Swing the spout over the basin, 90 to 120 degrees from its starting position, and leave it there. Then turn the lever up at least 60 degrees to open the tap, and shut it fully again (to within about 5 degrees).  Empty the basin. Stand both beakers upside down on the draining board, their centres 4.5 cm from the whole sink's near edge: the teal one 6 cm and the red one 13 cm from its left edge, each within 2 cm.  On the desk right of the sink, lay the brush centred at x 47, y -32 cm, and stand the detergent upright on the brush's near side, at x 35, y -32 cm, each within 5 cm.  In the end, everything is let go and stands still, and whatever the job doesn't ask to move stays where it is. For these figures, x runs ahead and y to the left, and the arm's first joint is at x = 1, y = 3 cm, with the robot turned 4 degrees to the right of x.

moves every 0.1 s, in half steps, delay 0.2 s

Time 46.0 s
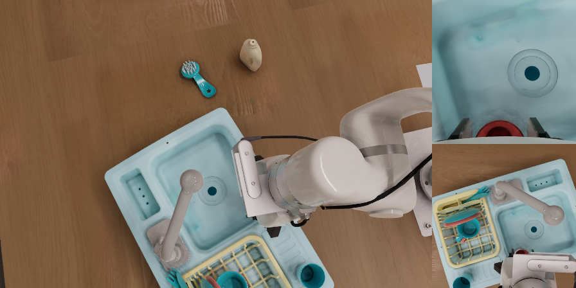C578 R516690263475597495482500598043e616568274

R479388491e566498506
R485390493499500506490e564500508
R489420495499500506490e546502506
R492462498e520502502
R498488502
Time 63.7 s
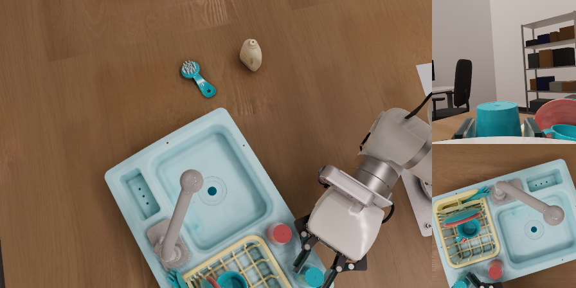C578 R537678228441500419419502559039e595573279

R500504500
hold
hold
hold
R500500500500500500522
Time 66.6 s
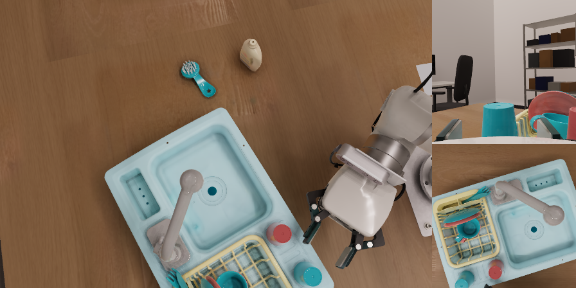C578 R544678238441500419419500559059e596573283

hold
hold
hold
hold
hold
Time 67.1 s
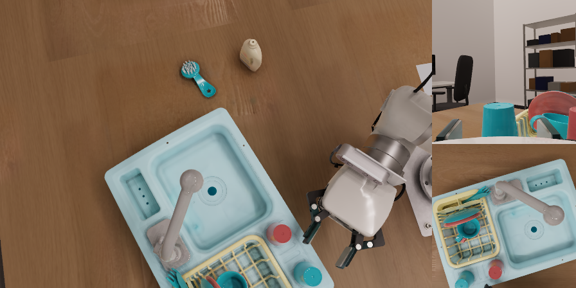C578 R544678238441500419419500559059e596573283

done
